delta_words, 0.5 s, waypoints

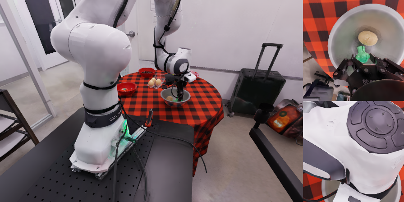R 188 526 829, 0 100 0, 6 0 100, 53. Camera 557, 0 54 84, 100 0 0

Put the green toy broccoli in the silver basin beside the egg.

R right 0 tipaway 0 open 14
